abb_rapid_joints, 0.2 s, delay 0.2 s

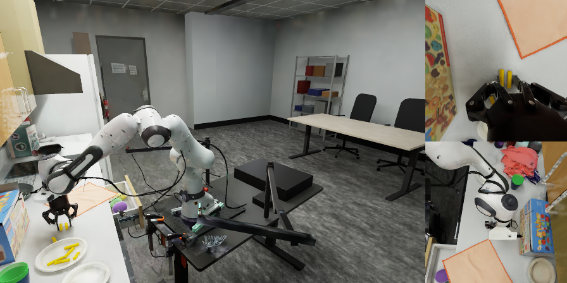R joints 23 37 -45 -107 33 129 -120, 600 -192 9, -1 0 -100, -99 15 1, 45. Camera 701 971 716, -63 -72 -30, -75 66 0
MoveAbsJ [23.3,37.4,-45.3,-106.8,33.3,129.5,-119.6], vmax, fine, tool0;
g_MoveTo 44.7;

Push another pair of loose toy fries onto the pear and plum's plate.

MoveAbsJ [23.3,37.5,-45.3,-106.6,33.3,129.3,-119.6], vmax, fine, tool0;
g_MoveTo 40.0;
